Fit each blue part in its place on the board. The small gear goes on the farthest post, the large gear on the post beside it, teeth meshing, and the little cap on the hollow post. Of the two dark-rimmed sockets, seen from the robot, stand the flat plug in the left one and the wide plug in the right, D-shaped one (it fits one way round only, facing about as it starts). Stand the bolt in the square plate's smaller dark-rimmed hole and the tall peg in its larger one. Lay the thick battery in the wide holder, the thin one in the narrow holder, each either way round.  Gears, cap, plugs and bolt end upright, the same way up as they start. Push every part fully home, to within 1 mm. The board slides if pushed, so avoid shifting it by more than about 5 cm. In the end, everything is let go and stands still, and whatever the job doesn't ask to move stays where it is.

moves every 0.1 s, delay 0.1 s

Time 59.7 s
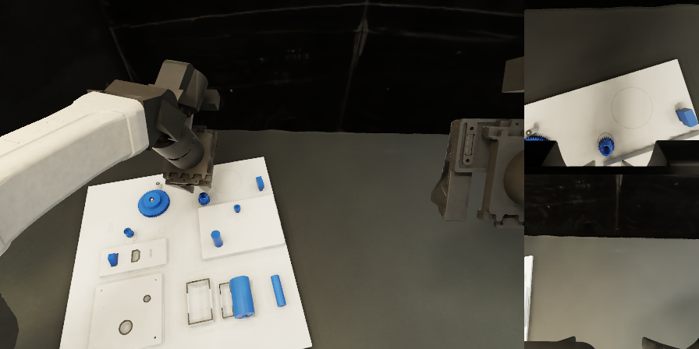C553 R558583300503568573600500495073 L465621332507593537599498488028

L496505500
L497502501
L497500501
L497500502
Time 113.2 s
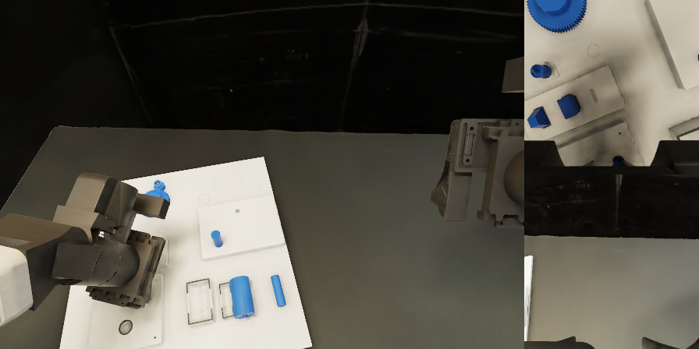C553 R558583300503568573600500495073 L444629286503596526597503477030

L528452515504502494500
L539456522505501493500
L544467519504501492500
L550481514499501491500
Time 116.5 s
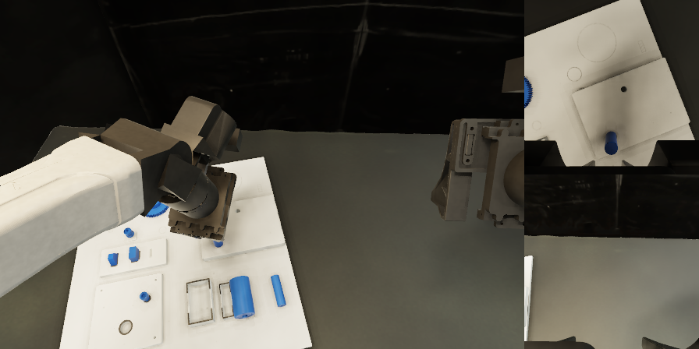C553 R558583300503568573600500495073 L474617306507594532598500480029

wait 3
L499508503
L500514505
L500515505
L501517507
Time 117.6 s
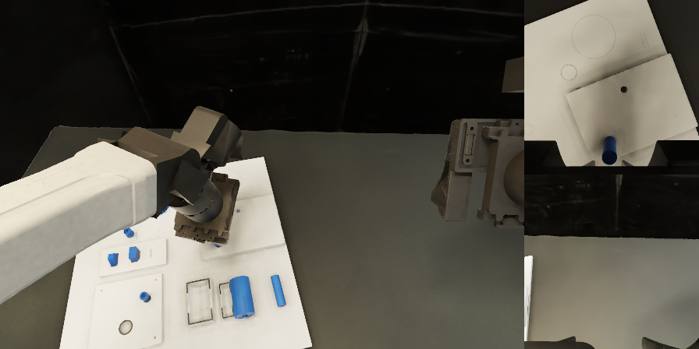C553 R558583300503568573600500495073 L474622306506595530598500480029

L501511508
L500512508
L500512508
L499510507
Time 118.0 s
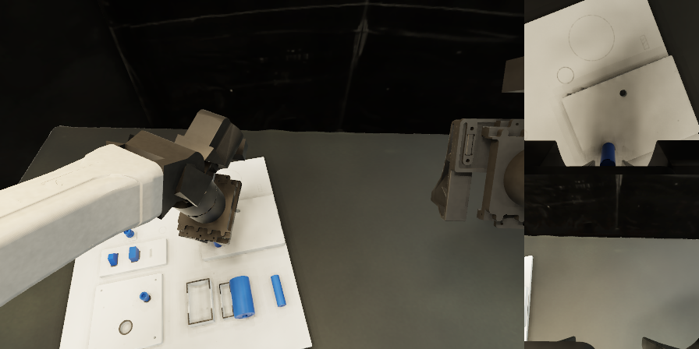C553 R558583300503568573600500495073 L475624307507595530598500480029

L499507506
L499505506
L499505505
L499505505
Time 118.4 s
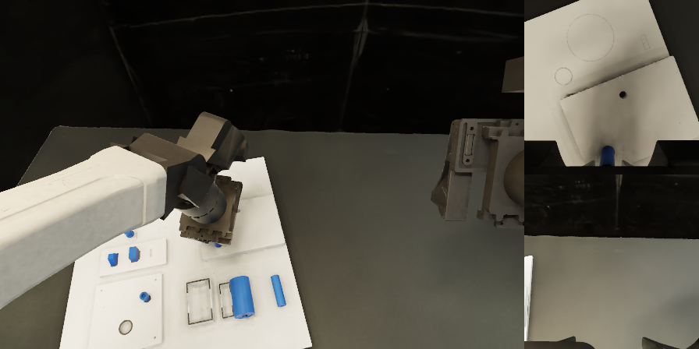C553 R558583300503568573600500495073 L475625308507595530598500480029

L499504504
L499503503
L499501503
L498501502
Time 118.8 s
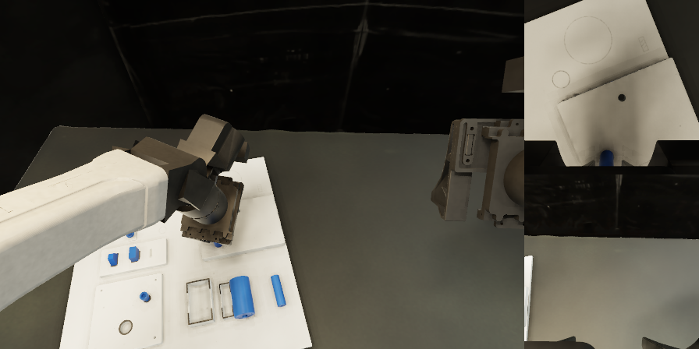C553 R558583300503568573600500495073 L475626309508595532598499479029

L498500501
L498500500
hold
hold
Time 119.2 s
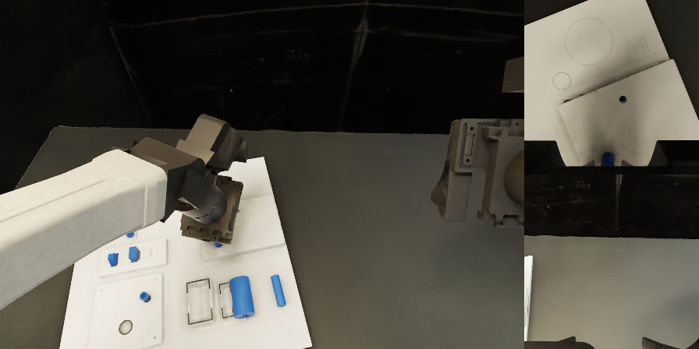C553 R558583300503568573600500495073 L475626309508594532598499479029

hold
L499500499500499500478
L499500499500499500478
L500500499500499500491
L500500499500500500494
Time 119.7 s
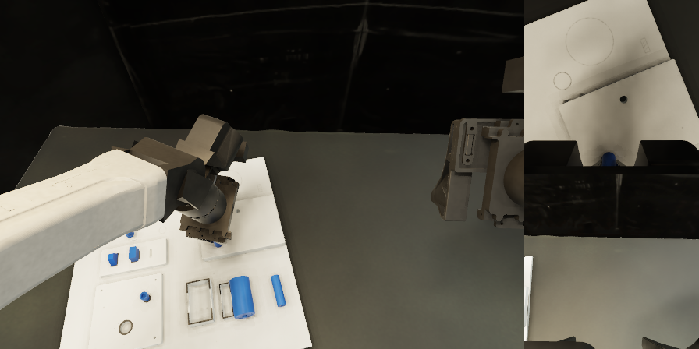C553 R558583300503568573600500495073 L475626309508594532598499479014

L500500499500500500494
L500500499500500500494
L501490500501500499490
L501481501502500499490
L500469500
L499457499
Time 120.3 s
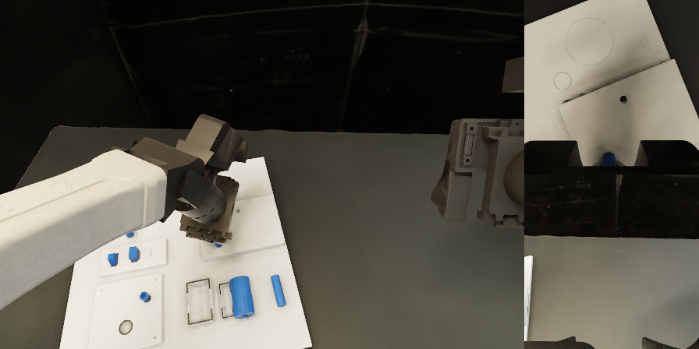C553 R558583300503568573600500495073 L475626309508594532598499479014

L490451490
L480449480501499499490
L479458478
L473471472
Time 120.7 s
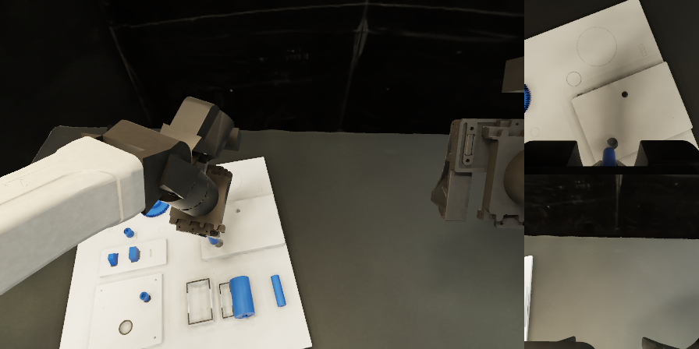C553 R558583300503568573600500495073 L472616308508594534598498480014

L470484464495501502490
L466490458493501502490
L465489459495501502490
L465489461497502501490
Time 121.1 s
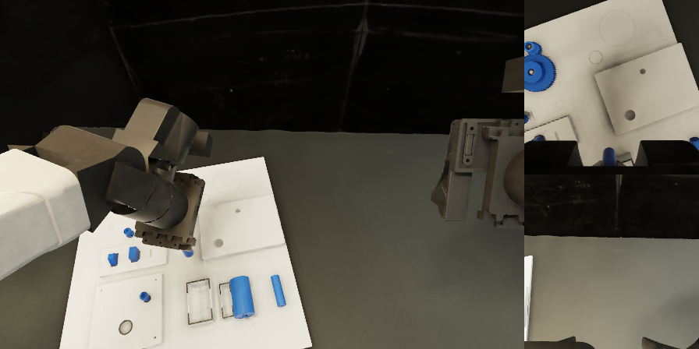C553 R558583300503568573600500495073 L463613299507595531598499482014

L466490462497502501490
L477491473498503500490
L478496473498503501490
L477500471498503501490
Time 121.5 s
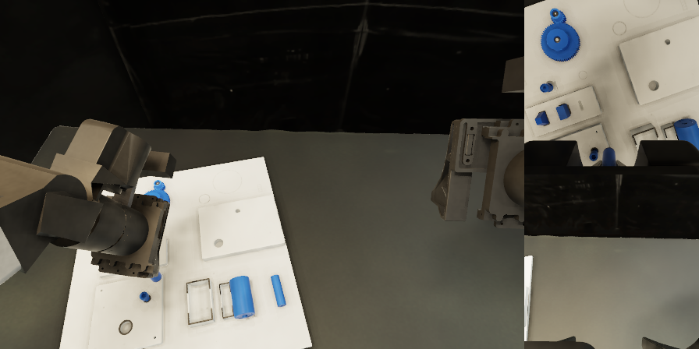C553 R558583300503568573600500495073 L453612290506596529599499483014

L474502469497502501490
L475503473
L480505478
L484507481500503500490
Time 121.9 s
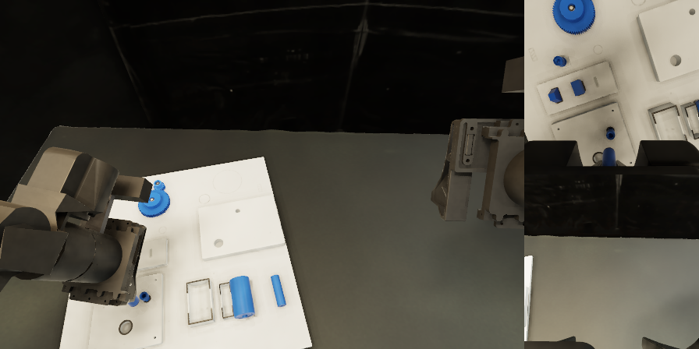C553 R558583300503568573600500495073 L445615281504597525599500484014

L491502491501503499490
L495502499503503499490
L498502503504503499490
L499504502504502499490
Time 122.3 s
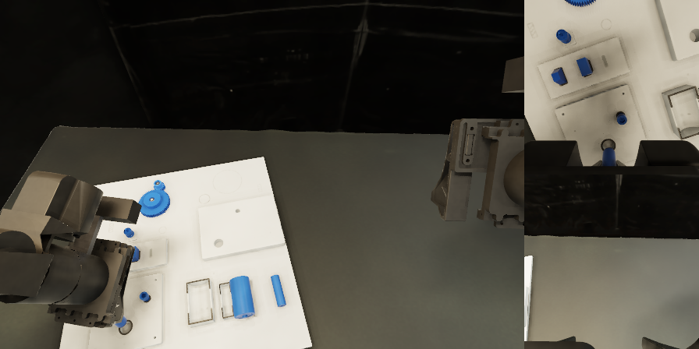C553 R558583300503568573600500495073 L441619276504598522599500484014

L499503503504502499490
L499501505504502499490
L500500506503502499490
L500500506502502500490
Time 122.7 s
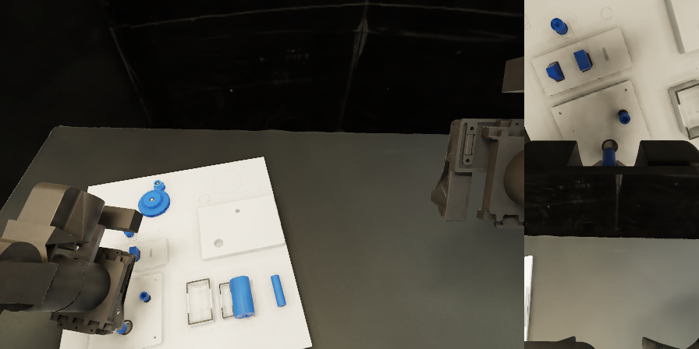C553 R558583300503568573600500495073 L440622275504598521599500483014

L501501505
L500502503500501500490
L500502502
L500500503
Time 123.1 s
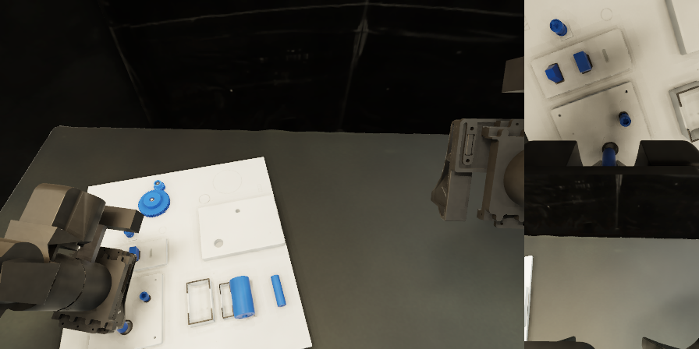C553 R558583300503568573600500495073 L440623275504598520599500483014

L500499503
L501498504
L501498504
L500498504
L500498503
L501498503
L501498503
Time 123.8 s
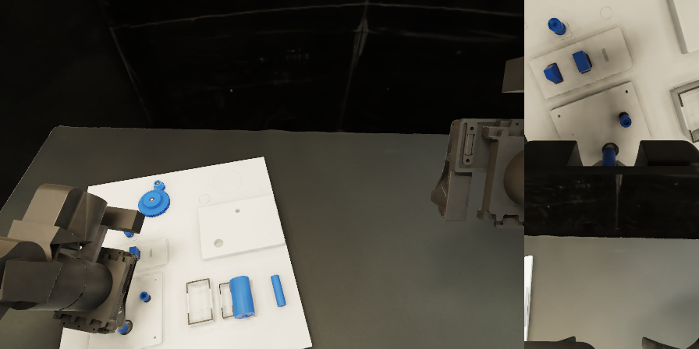C553 R558583300503568573600500495073 L440624275504598520598500482014

L501498502
L500498502
L501498502
L500498502
L500498502
L500498502
L500498502
L500498502
L500498502
L500498502
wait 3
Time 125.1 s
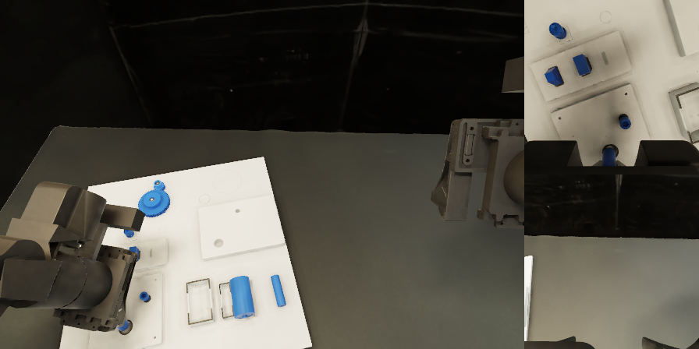C553 R558583300503568573600500495073 L441623276504598521598499482014

hold
L501501499499499500490
L501502498498498500490
L501504498497498500490
L501505497497497500490
L501505497497498500490
L501504497497498500490
L501504497497498500490
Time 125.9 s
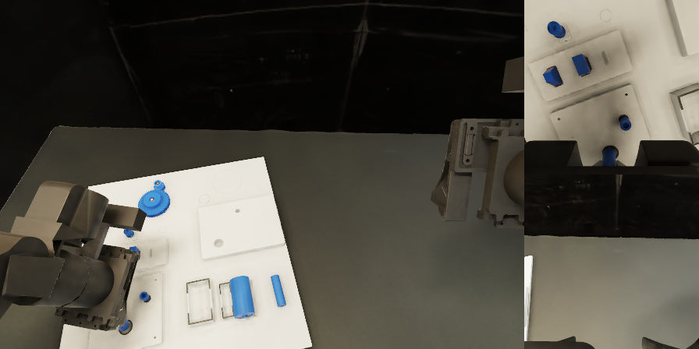C553 R558583300503568573600500495073 L441624276504598520598499482014

L501503497498498500490
L501502497
L501502497
L501502497
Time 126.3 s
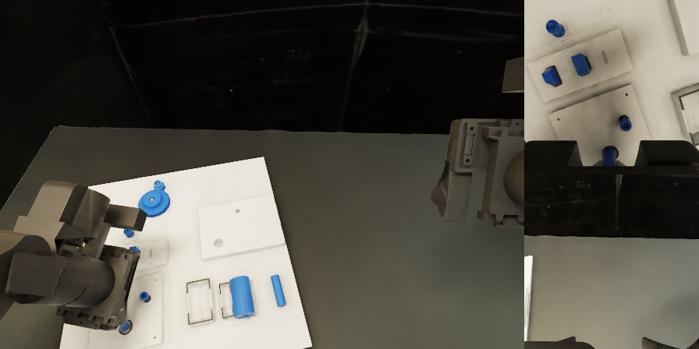C553 R558583300503568573600500495073 L441624276504598519598499482014

L501502497
L500502497
L500502497
L500502497
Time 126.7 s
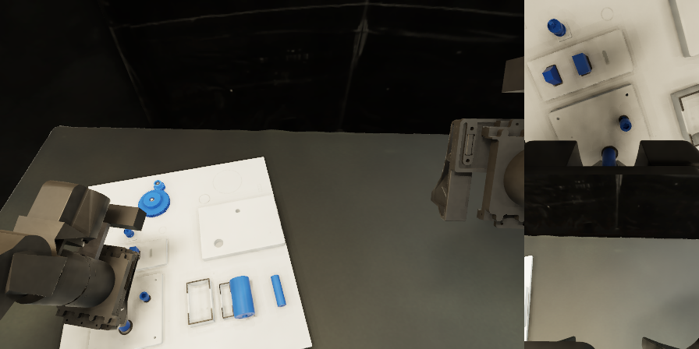C553 R558583300503568573600500495073 L441624276504598519599499484014

L500502497
L500502497
L500502498
L499502498
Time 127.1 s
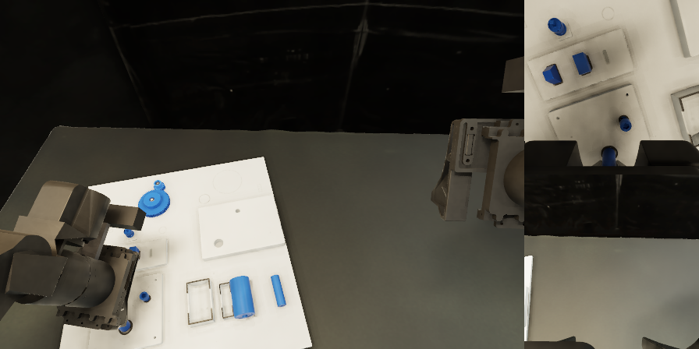C553 R558583300503568573600500495073 L441624276504598519599499485014

L499502498
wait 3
L500500501
L501499503502500500490
L501499503
L500499504
L500499504
L500499504
L500500503
L500500503
L500501503
L500502502501500500490
L500502502
L500502502
L500502502
L500502502
L500502502
L500502502
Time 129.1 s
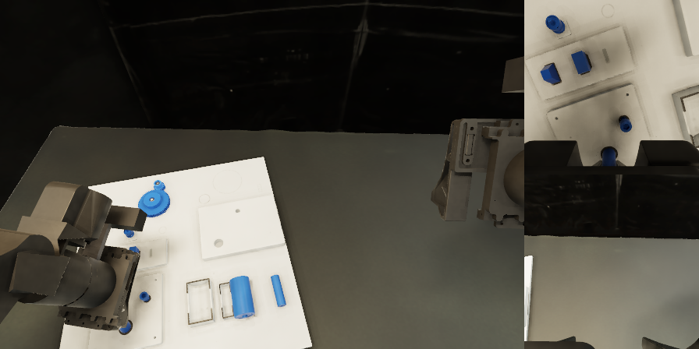C553 R558583300503568573600500495073 L441625276504598518599499485014

L500502502
hold
hold
hold
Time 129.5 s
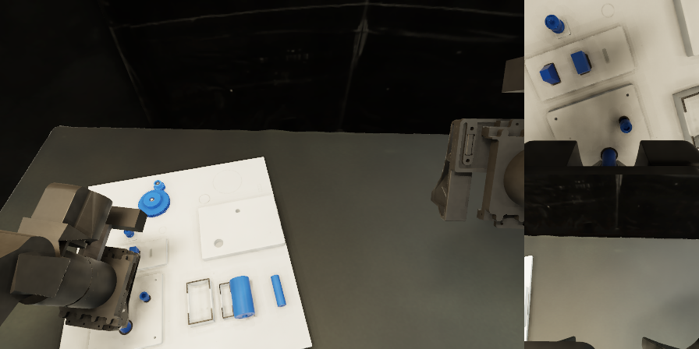C553 R558583300503568573600500495073 L441626276504598518599499485013

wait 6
L500499500503501499490
L500499499507502499490
L500499499511503499490
L499498498513503499490
L499497499509503499490
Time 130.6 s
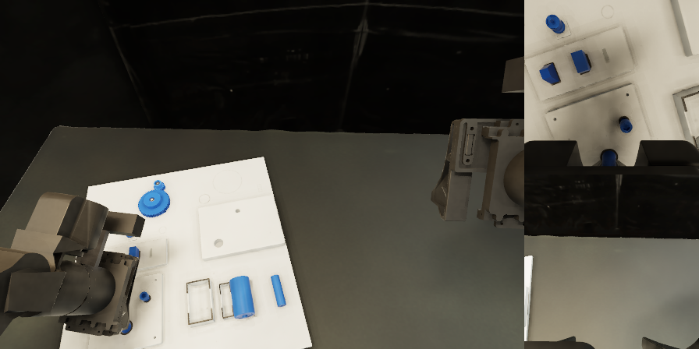C553 R558583300503568573600500495073 L441626275505597524599499484014

L500498499505503500490
L500499500502503500490
L499500499
L500501499
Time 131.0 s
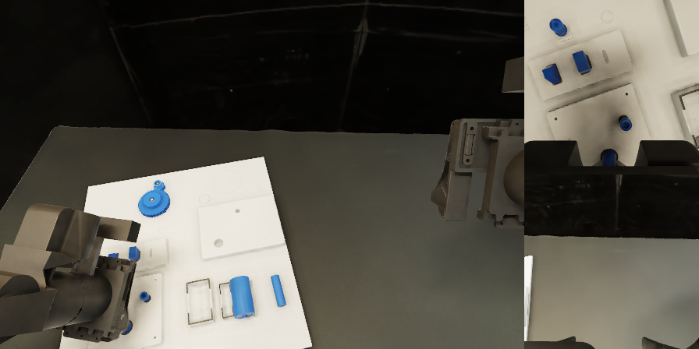C553 R558583300503568573600500495073 L441627275506596529599499484014

L499503499
L499503500
L499503500
L500503499
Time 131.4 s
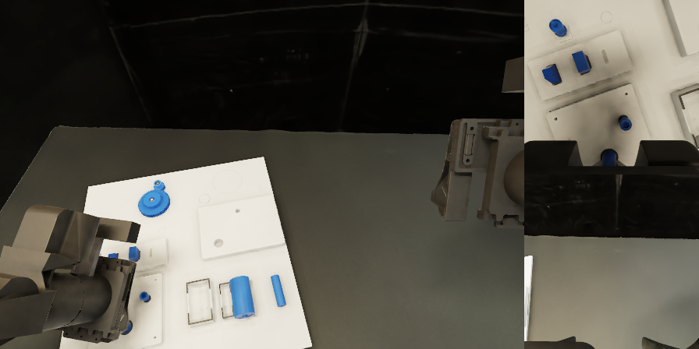C553 R558583300503568573600500495073 L441627275506595529599499483013

L500503499
L499503499
L499503500
L499503500
L500503500
L500503500
L500503500
L499503500
L499503500
L499503499
L500502499501502501521
L500501500501502501521
L499501500501502500520
L500498498
L500492497500501500500
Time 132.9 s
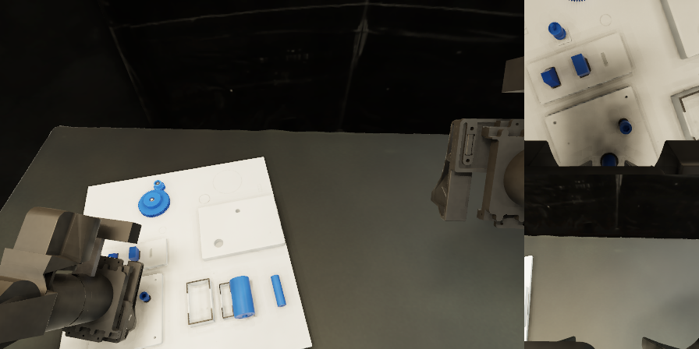C553 R558583300503568573600500495073 L441627276507595531598499483035

L499487497501501500500
L499483497
L499479497502501500500
L500469495
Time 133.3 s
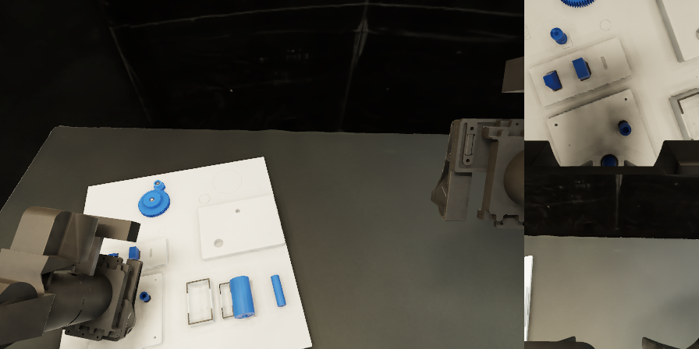C553 R558583300503568573600500495073 L441626277507594533598499482034

L499460494
L509457495498498500500
L520459494495496500500
L532472491492492500507
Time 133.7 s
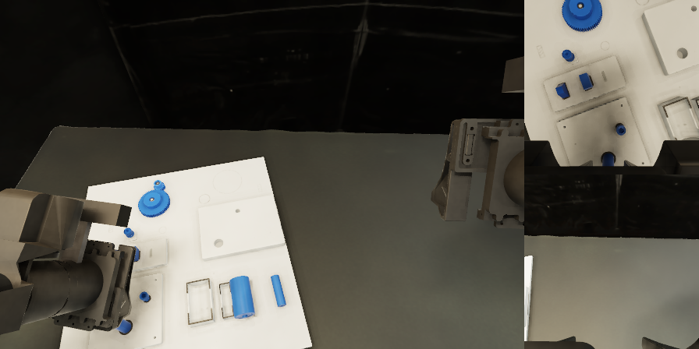C553 R558583300503568573600500495073 L443617279509592538598498482034

L536485490489488501507
L535494490488485502500
L533497492489483503505
L534495496491482503505
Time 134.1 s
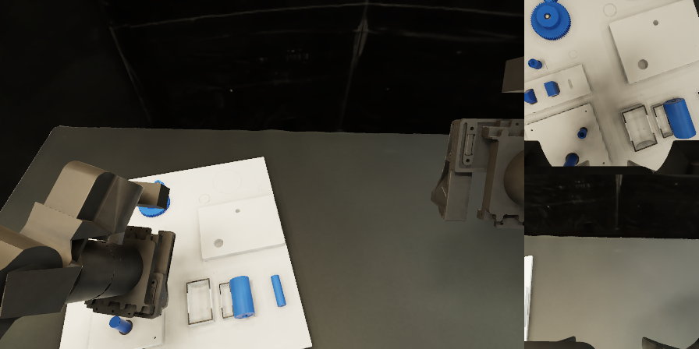C553 R558583300503568573600500495073 L458613280509594532599495486042

L535494499493481502500
L521493498495485503500
L521495498495485503500
L523497498494485503505
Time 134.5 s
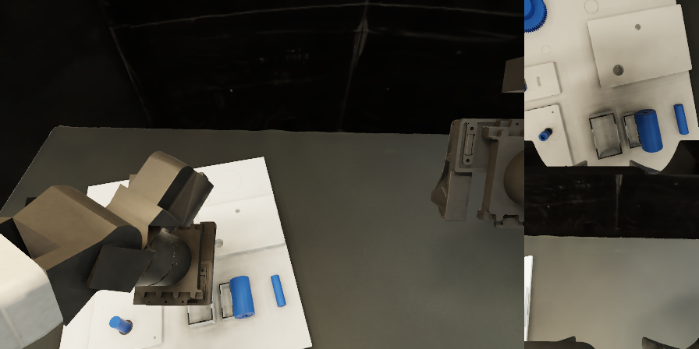C553 R558583300503568573600500495073 L470614282507596529600494498047

L529499499493486503505
L527502498494487503500
L520502498495488504500
L514502497495489504500
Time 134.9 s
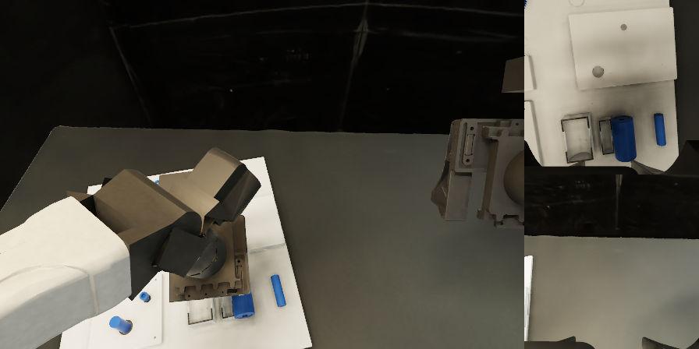C553 R558583300503568573600500495073 L481616283505597525599493508051

L510500497496491504500
L505501496496493504500
L501501496497495505500
L499502496497496505500
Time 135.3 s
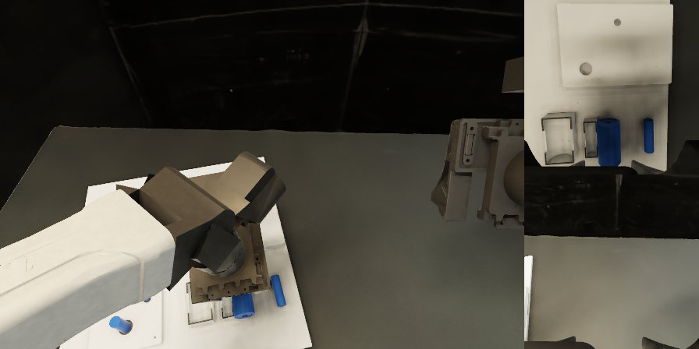C553 R558583300503568573600500495073 L486619284503597523599493515051

L499502497497497505500
L500501497498497504500
L500501498498497504500
L500499499499498504500
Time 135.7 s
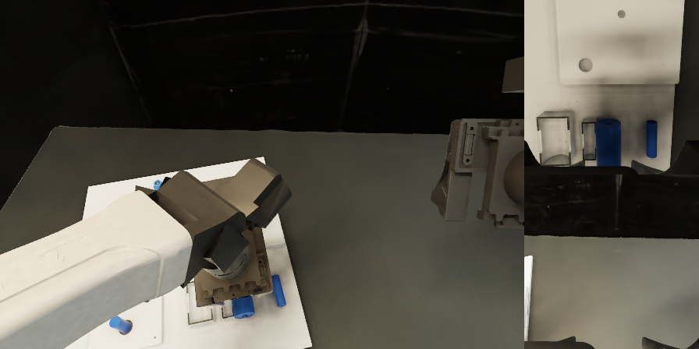C553 R558583300503568573600500495073 L486622283501598520598496517051

L499499499499498504500
L499497500499499503500
L499495500500499503500
L499494500
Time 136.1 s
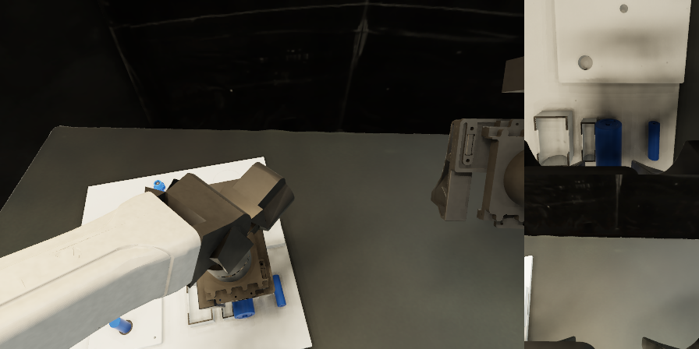C553 R558583300503568573600500495073 L486623283499598519598497518051

L499494500
L499494500
L499494500
L498494499
L496496498499499503500
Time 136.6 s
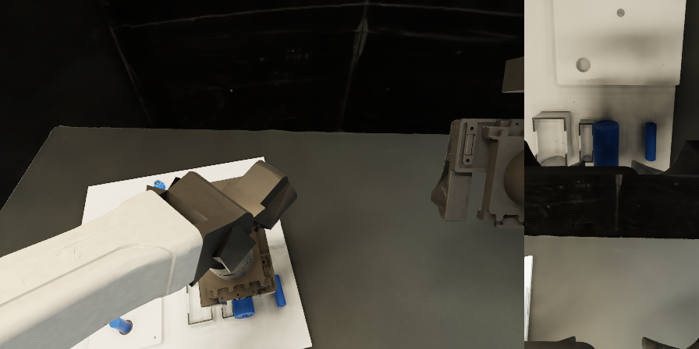C553 R558583300503568573600500495073 L487622284499598521598497518051

L495499496498499503500
L495501496498500502500
L497501497
hold
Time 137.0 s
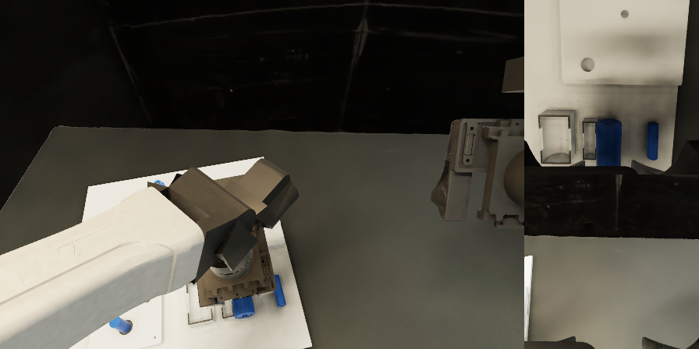C553 R558583300503568573600500495073 L486622283497598520598499519051

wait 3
L500505502
L500510503
L500511504
L500513505
L500514506
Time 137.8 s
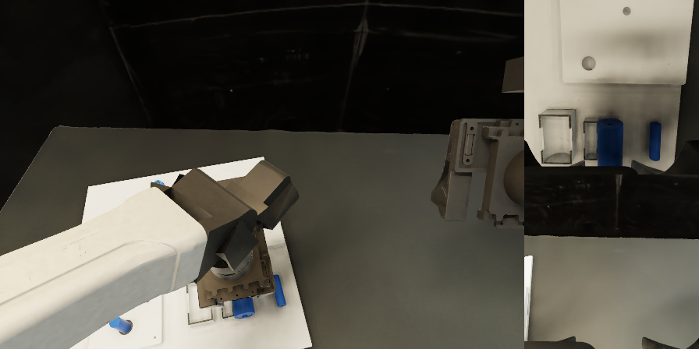C553 R558583300503568573600500495073 L486623283496598519598500519051

L500515506
L500514506
L499514507
L499514508
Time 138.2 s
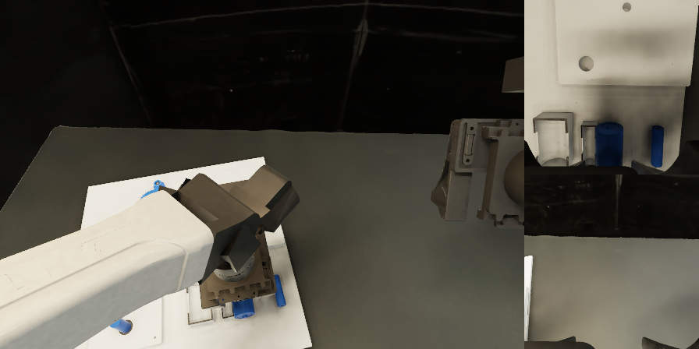C553 R558583300503568573600500495073 L486625283496598518598501519051

L499512507
L499509506
L499507505
L499506505
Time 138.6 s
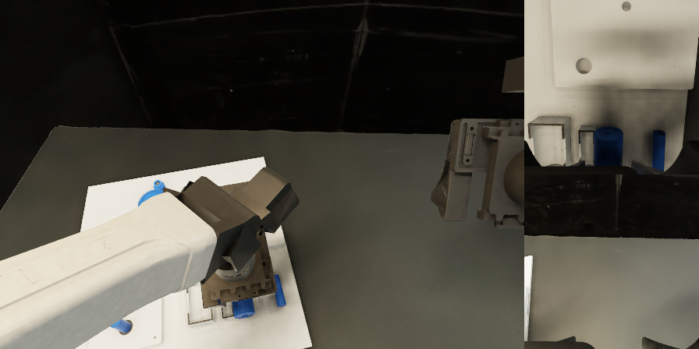C553 R558583300503568573600500495073 L486627284496598519598501519051

L499506505
L498506504
L499505504
L500503502
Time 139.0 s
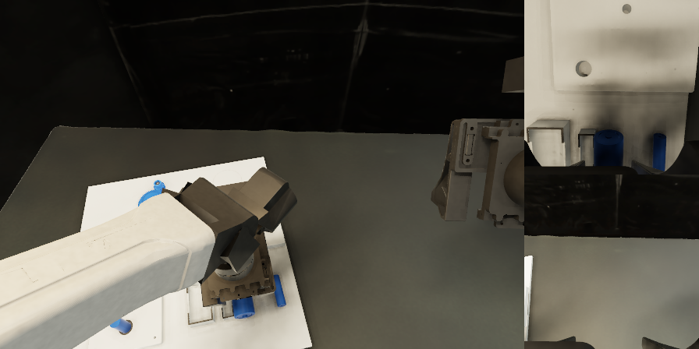C553 R558583300503568573600500495073 L486628285496598519598500519051

L501501501
hold
hold
hold
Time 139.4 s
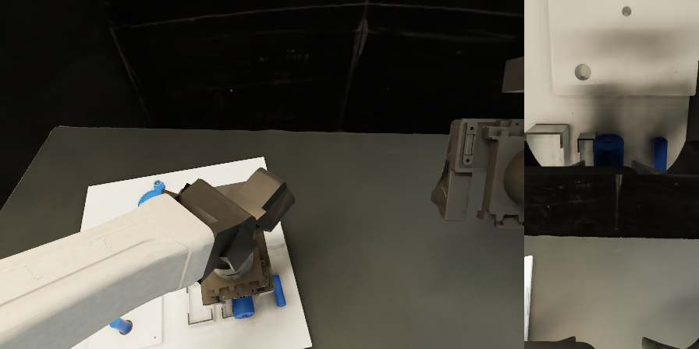C553 R558583300503568573600500495073 L486629285497598520598499518051

hold
L500500499499499500469
L500500499499499500469
L500500499499499500482
